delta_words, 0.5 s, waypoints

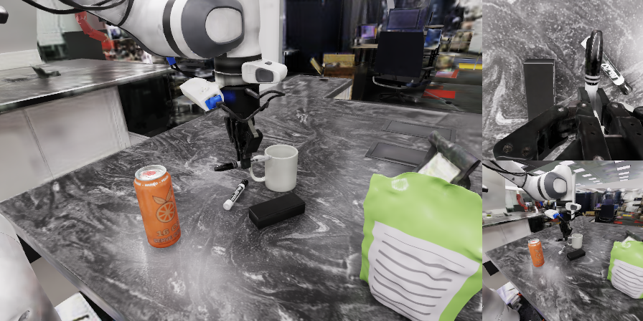R -7 281 546, 0 100 -1, -42 1 91, 12. Camera 402, -2 46 89, 100 4 0

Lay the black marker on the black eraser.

R right 51 down 30 near 34 ccw 1 close 11
